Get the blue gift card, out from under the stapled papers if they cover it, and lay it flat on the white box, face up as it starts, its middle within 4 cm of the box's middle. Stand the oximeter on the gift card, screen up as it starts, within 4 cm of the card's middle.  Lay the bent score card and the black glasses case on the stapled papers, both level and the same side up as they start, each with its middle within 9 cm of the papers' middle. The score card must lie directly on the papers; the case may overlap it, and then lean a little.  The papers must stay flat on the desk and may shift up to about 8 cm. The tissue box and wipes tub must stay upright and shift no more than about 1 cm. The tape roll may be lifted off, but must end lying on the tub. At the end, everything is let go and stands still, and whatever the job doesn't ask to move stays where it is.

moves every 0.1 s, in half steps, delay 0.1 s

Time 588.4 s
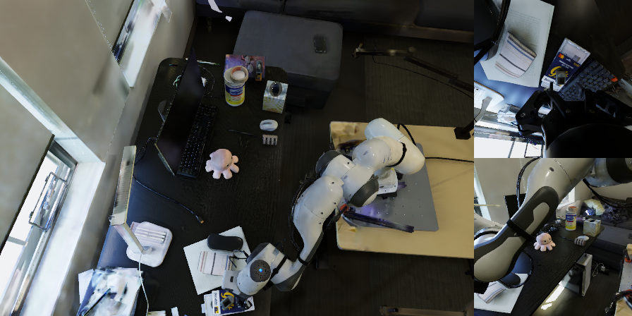C564 R491849268472594482557502418060e589745355

hold
hold
hold
hold
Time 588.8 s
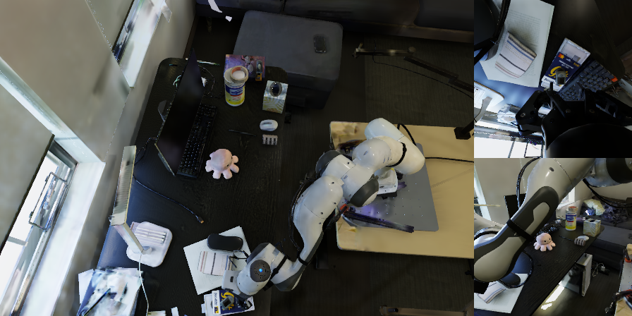C564 R491849268472594482557502418060e589745355

done
